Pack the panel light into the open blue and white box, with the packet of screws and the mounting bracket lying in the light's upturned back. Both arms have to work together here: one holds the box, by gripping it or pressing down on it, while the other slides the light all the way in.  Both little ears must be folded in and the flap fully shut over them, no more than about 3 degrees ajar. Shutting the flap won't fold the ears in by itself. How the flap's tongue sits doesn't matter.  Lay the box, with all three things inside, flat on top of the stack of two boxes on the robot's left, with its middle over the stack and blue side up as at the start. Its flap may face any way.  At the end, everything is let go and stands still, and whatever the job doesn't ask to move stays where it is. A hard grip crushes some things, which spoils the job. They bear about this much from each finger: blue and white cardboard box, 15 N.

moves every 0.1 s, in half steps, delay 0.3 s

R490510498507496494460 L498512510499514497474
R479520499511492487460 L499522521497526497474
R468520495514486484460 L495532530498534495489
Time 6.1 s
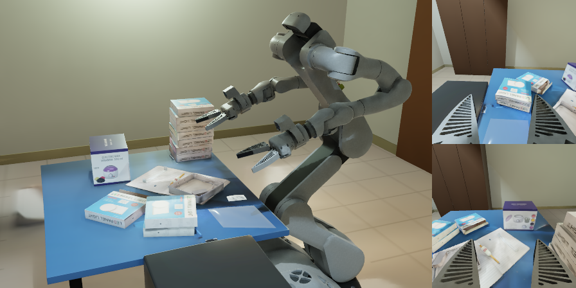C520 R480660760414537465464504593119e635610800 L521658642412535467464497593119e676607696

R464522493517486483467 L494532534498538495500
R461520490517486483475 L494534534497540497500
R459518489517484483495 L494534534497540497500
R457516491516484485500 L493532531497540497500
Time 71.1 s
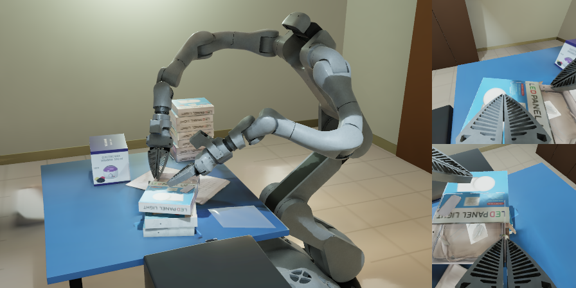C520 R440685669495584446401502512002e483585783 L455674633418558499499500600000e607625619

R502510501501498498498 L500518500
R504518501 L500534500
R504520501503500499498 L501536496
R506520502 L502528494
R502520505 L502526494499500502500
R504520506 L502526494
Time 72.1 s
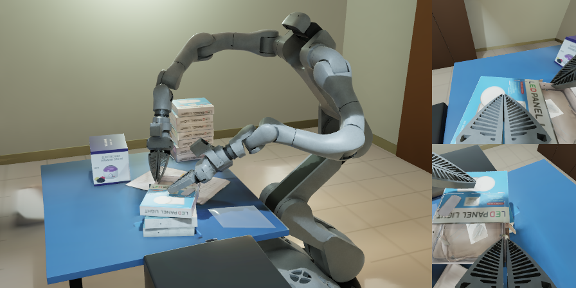C520 R441688669496585447401503512002e483587782 L455682634418557500500499600000e609626620

R501508503 L501514496
R501508503 L501512496
R501506503 L501512496
R501506503 L499512496
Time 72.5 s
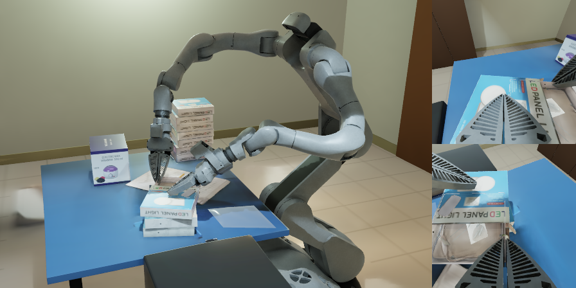C520 R441689669496585447401502512002e483587782 L455684634418557500500499600000e609627620

R502504501 L501510496
R500504500 L501506496
L499504496
L499504496
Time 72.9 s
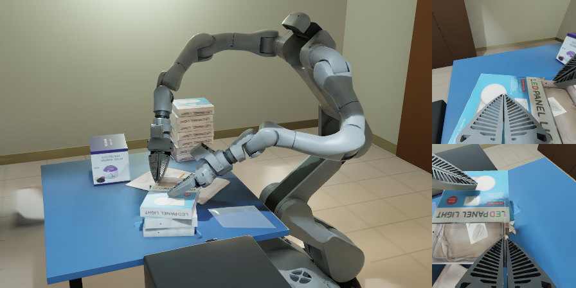C520 R441689670496585447401502512002e483587782 L455685634418557500500499600000e609627620

L499502496
hold
hold
R501500503503500499516 L500504500
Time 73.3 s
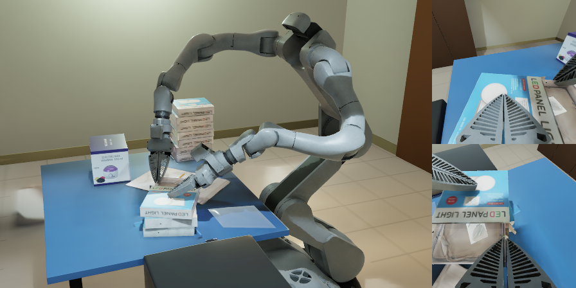C520 R441690669496585447401502512002e483588782 L455686633418557500500499600000e609627620

R501500503503500499516 L500506500
R504476512500500500513 L500504500
R506450524497500501500 L502504501
R516460542486500503500 L502504501
R529482555477500504500 L503504499
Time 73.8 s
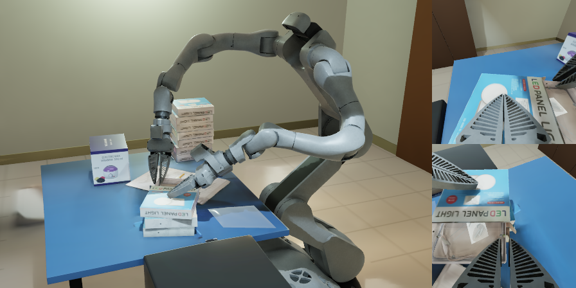C520 R442690670496585448401503511016e483587783 L455686633418557500499500600000e609627621

R535498562475502504500 L502504501
R539504550478502503500
R544514544480502501500e545542593
R545528523487502500500e534544557
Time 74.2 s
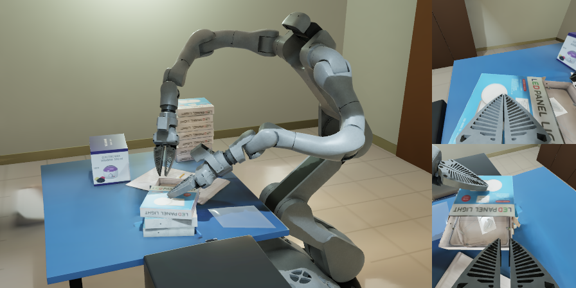C520 R447684678495579439401501510016e485586799 L455686633417557500499500600000e609627621

R550546510494502498500
R540536495
R529526491
R516512480
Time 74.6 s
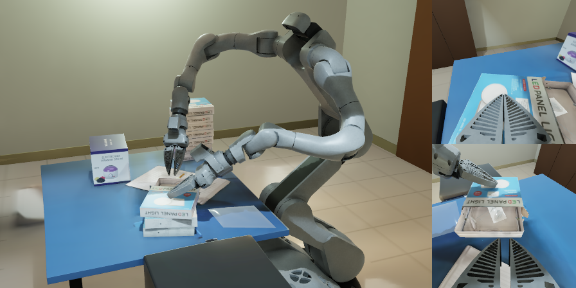C520 R455688684493572431401501511016e492592815 L455686633417557500499500600000e609627621

R515506469
R508500460
R503498456
R501498451
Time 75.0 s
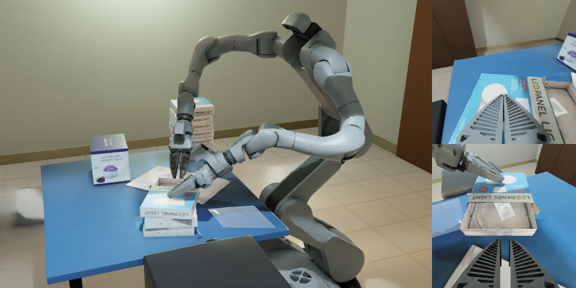C520 R460692682493572431401501511016e492595814 L455686633417557500499500600000e609627621

R500498447
R499498444
R500500449e494520459
R501498462e498520471
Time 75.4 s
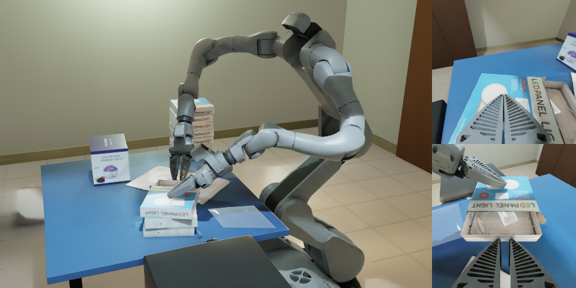C520 R460692673493572431401501511016e489596807 L455686633417556500499500600000e609627621

R504506476
R499504478
R498498476
R499498478
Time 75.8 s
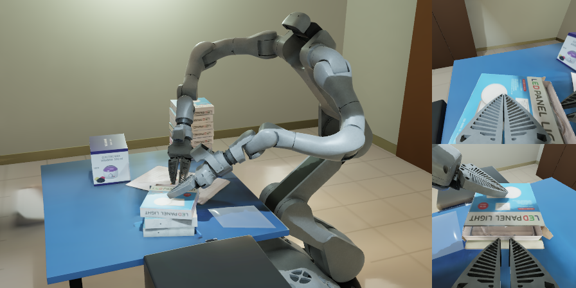C520 R460691665493571430401501511016e488599800 L455686633417556500499500600000e609627621

R499498485
R500498489
R500498489
R498498487
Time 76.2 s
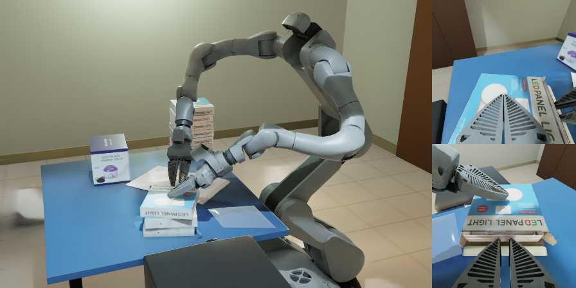C520 R460692661493572431401501511016e487600796 L455686633417557500499500600000e609627621

R499498485
R500496483
R500496489
R499496496
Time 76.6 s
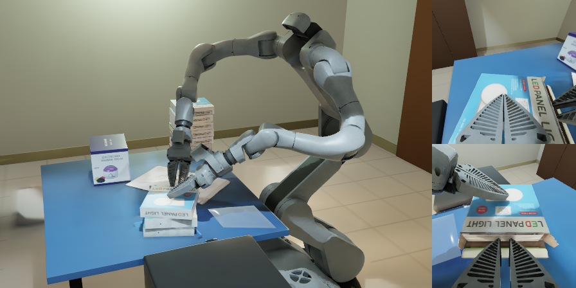C520 R460692660493572431401501511016e487600795 L455686633417556500499500600000e609627621

R499496497
R499496497
R499498497
R499498497
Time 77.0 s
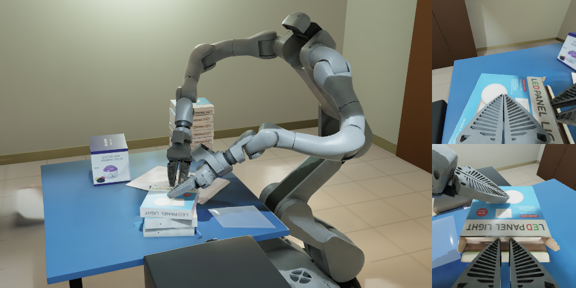C520 R460692658493572431401501511016e487600794 L455686633417556500499500600000e609627621

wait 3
R490496526497498501483
R481494553494496500483
R458496557493496502500
R439496544493496502500
R426498526493496502500
R423504519495498502500
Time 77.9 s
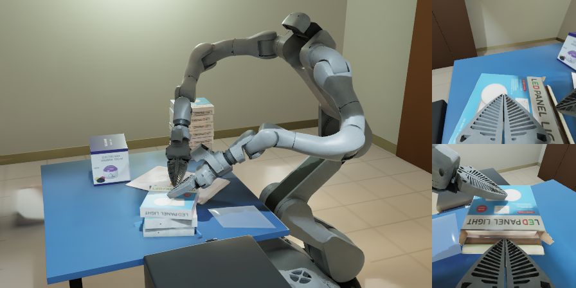C520 R458691663495570429400502509000e488600798 L455686633417556500499500600000e609627621

R438506511496498501500
R440502506496496501500e504528476
R431500502495494502500e505534463
R449512505
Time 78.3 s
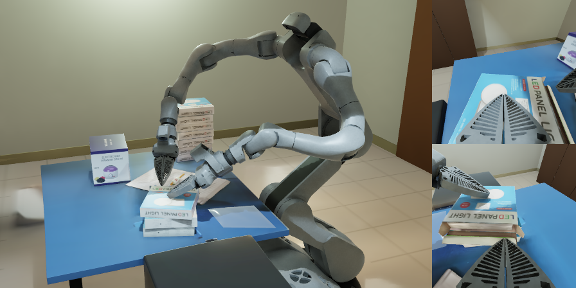C520 R444690669496567425400501506000e489602800 L455686633417556500499500600000e609627621

R470512483
R480502456
R498500465
R514500484
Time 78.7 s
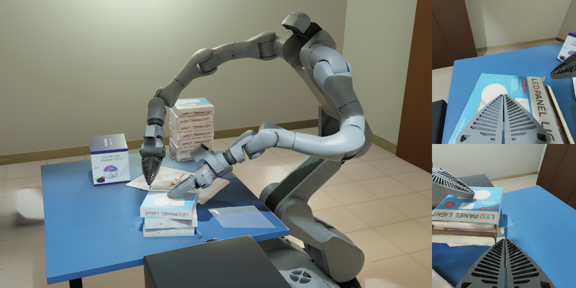C520 R432691669497565424400501504000e489606794 L455686633417556500499500600000e609627621

R528502500
R533502508
R548502503
R553504496
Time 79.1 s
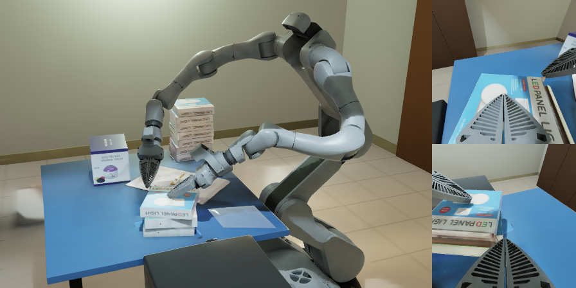C520 R432690664498564423400501504000e489607789 L455686633417556500499500600000e609627621

R537504486e505508510
R520504482e505512493
R509506486
R507508492
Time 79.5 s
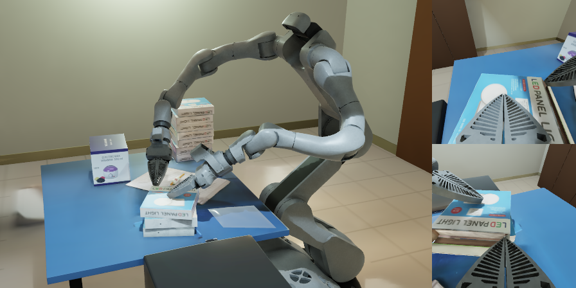C520 R441690662498564423400501504000e489607794 L455686633417556500499500600000e609627621

R517502519
R529500543500502500500
R547502547
R556502538500504500500
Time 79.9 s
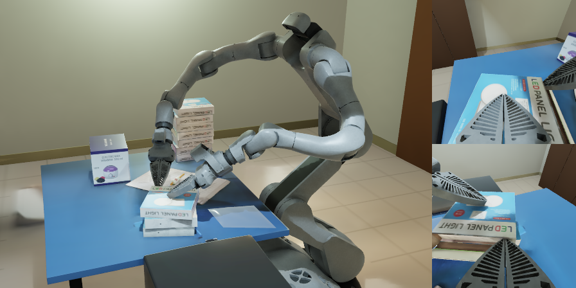C520 R444691660498564423400501504000e490608794 L455686633417556500499500600000e609627621

R568500518
R574502506500504500500
R568506501
R570508502e515518518
